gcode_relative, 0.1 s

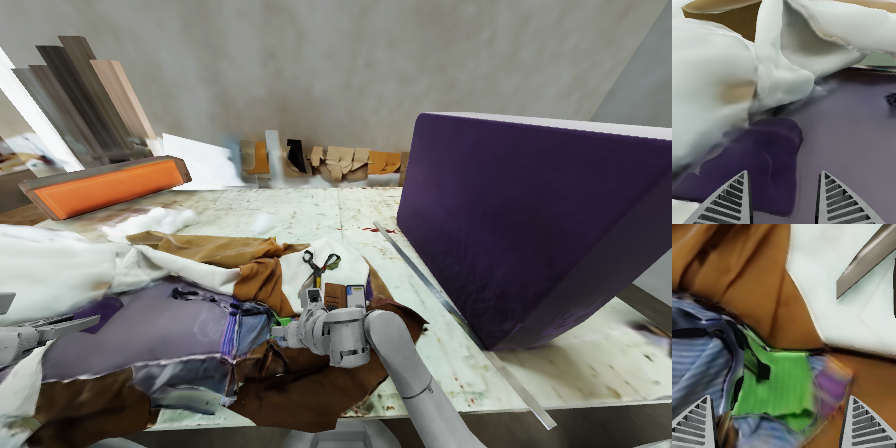R 370 166 108, 42 48 -77, 34 -87 -36, 97. L 322 681 238, 69 15 -70, 7 -99 -15, 51. Base. Camera 57 24 711, 83 0 -55, 0 -100 0

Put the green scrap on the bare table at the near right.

T1 G91 G1 X0.6 Y6.5 Z-2.5 A0.3 B0.7 C-1.5 S98.1
T2 G91 G1 X4.5 Y0.8 Z-2.9 A0.1 B-0.1 C0.0 S52.1
